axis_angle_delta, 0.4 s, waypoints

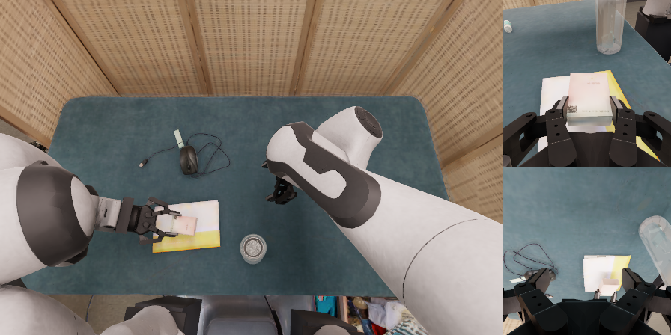R 413 -29 189, -9 49 -87, -98 -19 0, 85. L 297 235 63, 4 -87 -49, -100 0 -8, 47. Camera 173 -8 883, 37 3 -93, 10 -100 0

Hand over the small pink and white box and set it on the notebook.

right rotation: -0.69 0.55 0.47 0.7
left position: 0.1 -0.1 -3.0; rotation: -0.74 -0.24 -0.63 0.4; gripper: 4.7
